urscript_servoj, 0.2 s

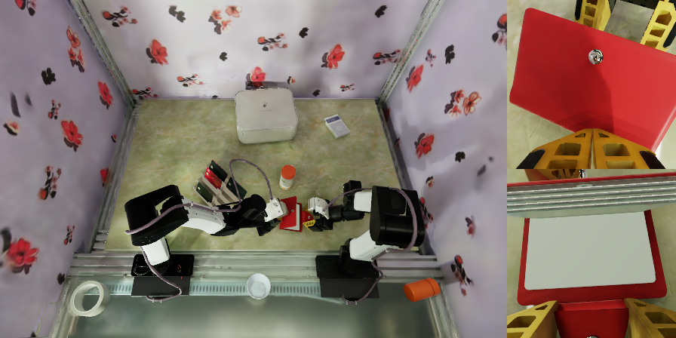R joints -7 87 21 -25 -57 -94, 170 -184 25, 8 83 -55, 100 -9 2, 42. L joints -68 99 35 27 4 4, 158 -82 52, 26 -76 -60, -95 -32 -1, 0. Camera -182 1 977, 50 1 -87, 1 -100 0
servoj([-0.1156, 1.5232, 0.3587, -0.4356, -0.9872, -1.6353]) # right
rq_move(140) # right
servoj([-1.1810, 1.7217, 0.6191, 0.4658, 0.0693, 0.0618]) # left
rq_move(255) # left

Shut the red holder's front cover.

servoj([-0.0177, 1.4014, 0.3437, -0.4224, -0.8236, -1.4405]) # right
rq_move(152) # right
servoj([-1.2099, 1.8344, 0.6689, 0.5891, 0.0708, 0.0540]) # left
